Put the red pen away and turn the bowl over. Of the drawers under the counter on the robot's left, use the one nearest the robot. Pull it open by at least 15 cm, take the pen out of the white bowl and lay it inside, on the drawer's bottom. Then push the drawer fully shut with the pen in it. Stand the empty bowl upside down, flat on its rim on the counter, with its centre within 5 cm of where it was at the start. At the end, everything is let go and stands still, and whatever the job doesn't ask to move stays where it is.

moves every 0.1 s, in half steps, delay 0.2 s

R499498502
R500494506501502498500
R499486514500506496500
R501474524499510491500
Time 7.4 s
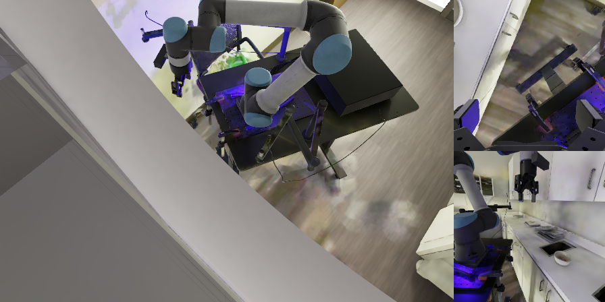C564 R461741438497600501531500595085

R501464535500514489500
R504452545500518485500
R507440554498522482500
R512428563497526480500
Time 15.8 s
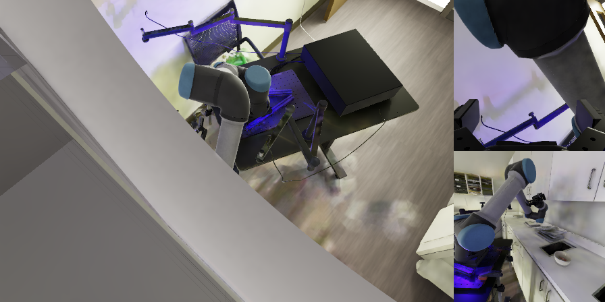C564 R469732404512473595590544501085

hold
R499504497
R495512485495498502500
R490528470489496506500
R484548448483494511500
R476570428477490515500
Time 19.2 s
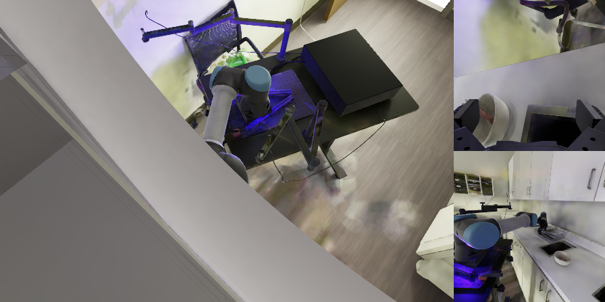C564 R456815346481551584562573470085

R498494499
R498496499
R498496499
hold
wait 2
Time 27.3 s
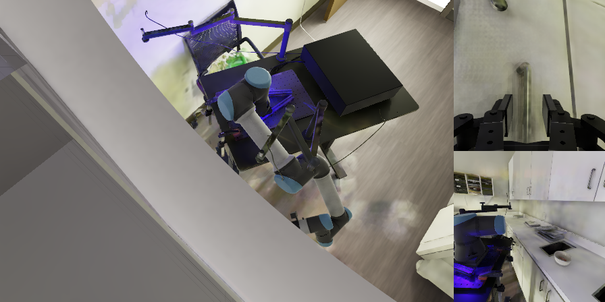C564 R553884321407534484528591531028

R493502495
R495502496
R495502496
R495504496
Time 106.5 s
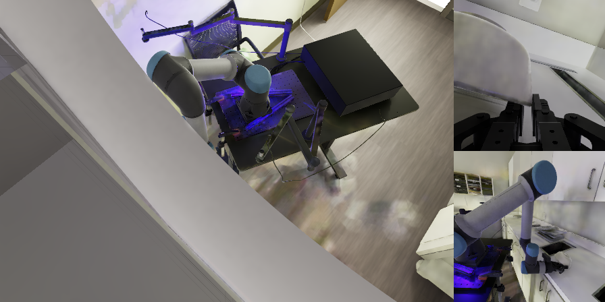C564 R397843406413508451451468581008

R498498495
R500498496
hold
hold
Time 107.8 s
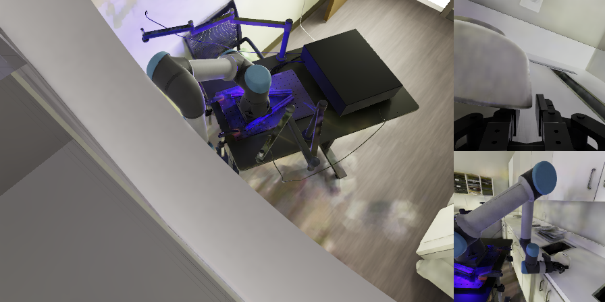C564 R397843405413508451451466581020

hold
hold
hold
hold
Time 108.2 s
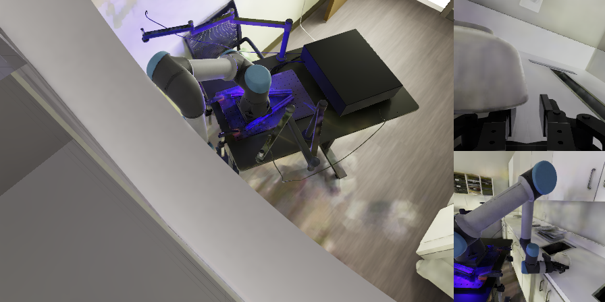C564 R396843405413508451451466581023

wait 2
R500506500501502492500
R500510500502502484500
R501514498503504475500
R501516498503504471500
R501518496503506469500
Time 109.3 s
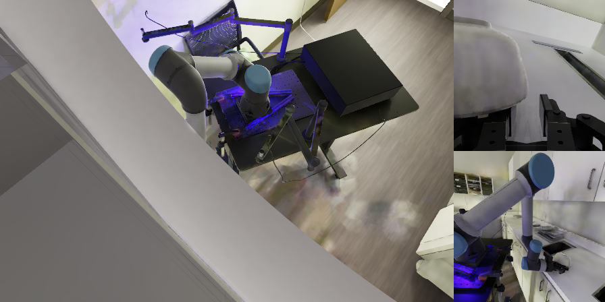C564 R397846406414522453449473581023

R504504500504506467500
R504502500504506467500
R504500500504506467500
R504500500504506467500
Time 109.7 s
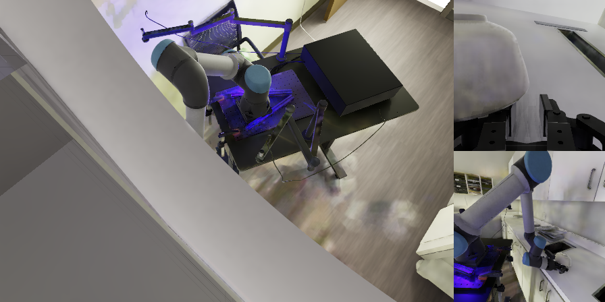C564 R397847406417535456447478582023

R506498500504506467500
R506498500504506467500
R508498501504506467500
R507500503504508467500
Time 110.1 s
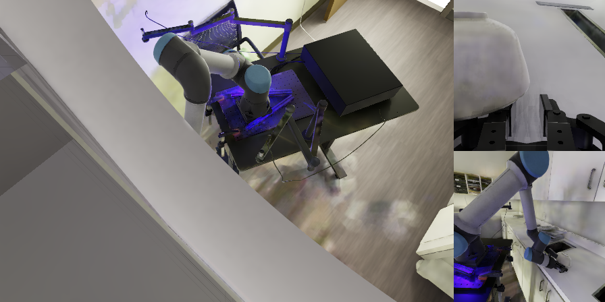C564 R398848406422547459447484583023

R507500503504508467500
R507500503504508467500
R509500504505506465500
R509500504505506465500
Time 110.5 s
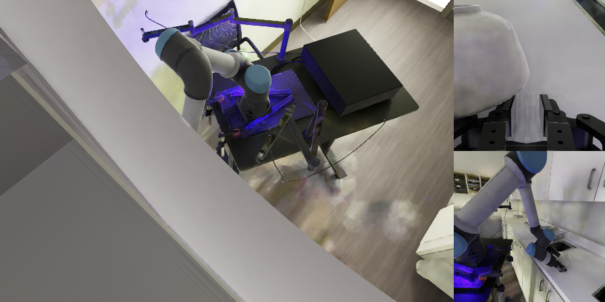C564 R399848407428558462447489584023

R510500506505506465500
R510500506504506467500
R510500506504506467500
R512498507503506475500
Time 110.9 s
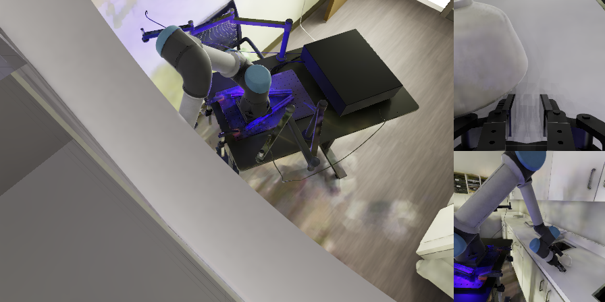C564 R401848408436569465448495585023

R514498508500504483500
R518496509500502489500
R522494511
R525486512
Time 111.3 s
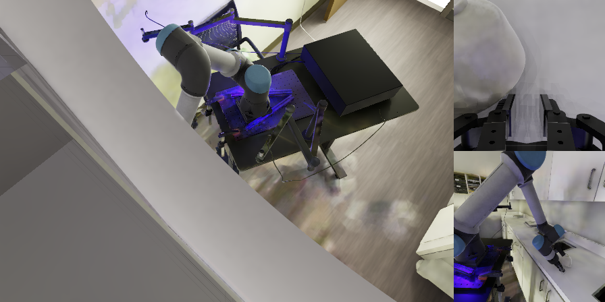C564 R403848409444576468450499587023

R526478515
R528472515
R525470512
R523466511500500500518
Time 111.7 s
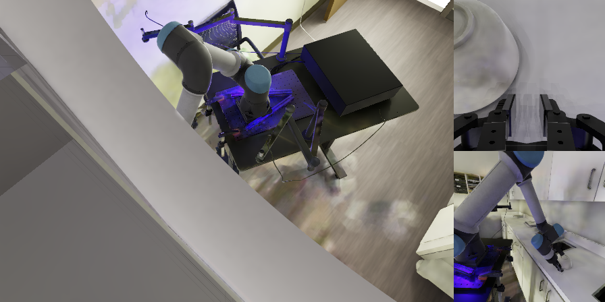C564 R405847411445577468450501587023

R522464511500500500518
R520460510500500500518
R520458508500500500518
R520456508
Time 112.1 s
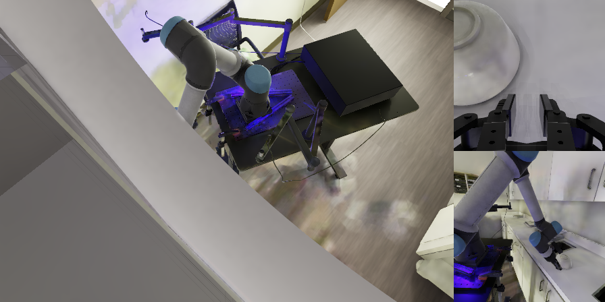C564 R408843412445577468450501587030

R520456508
R519458507
R517458507500500500540
R515456506500500500540
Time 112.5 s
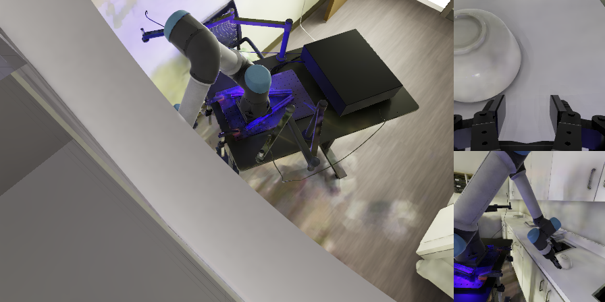C564 R410837413445577468450501587041

R515454506500500500540
R515454506500500500540
R515454506502500501530
R513454505502500501515
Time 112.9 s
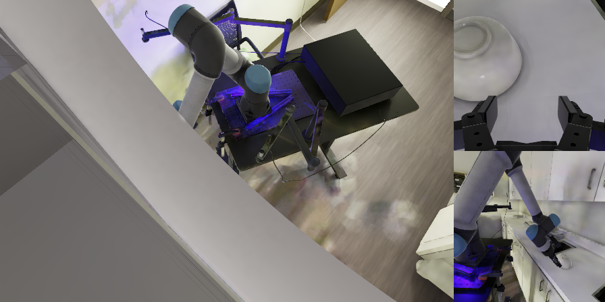C564 R412832414445577468450501587062

R513452505
R513454505
R509466504
R507478503
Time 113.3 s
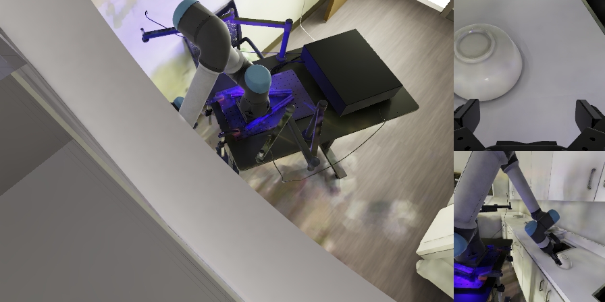C564 R413826415444577468451500587085

R504488501
R503494499
hold
hold
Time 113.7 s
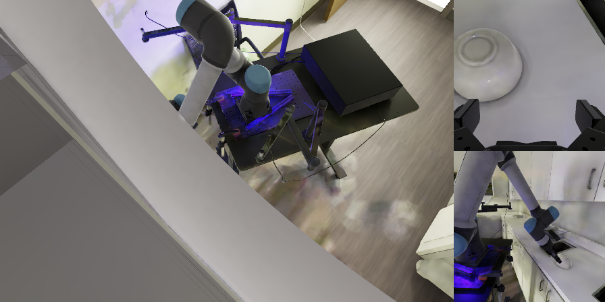C564 R414823416444577468451500587085

hold
hold
hold
hold
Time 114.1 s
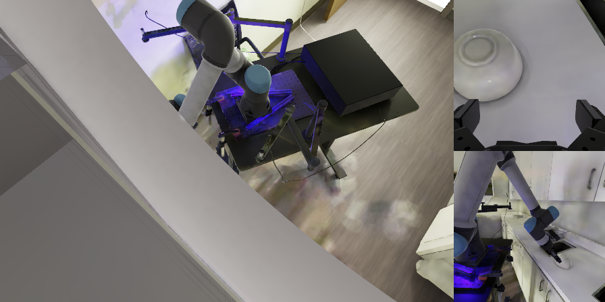C564 R414823416444577468451500587085

hold
hold
hold
hold
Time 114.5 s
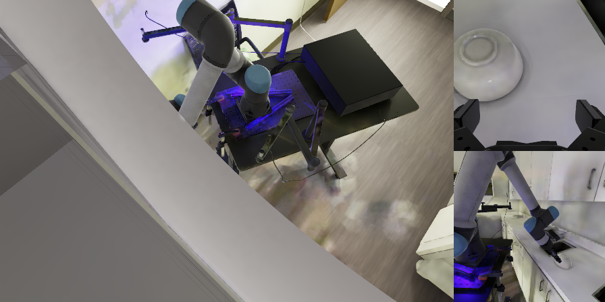C564 R415823415444577468450500587085

hold
hold
hold
hold
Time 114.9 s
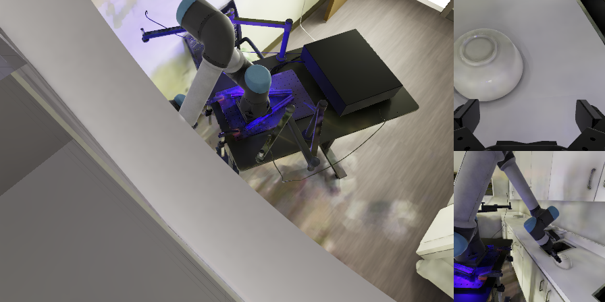C564 R415823415444577468450500587085

done
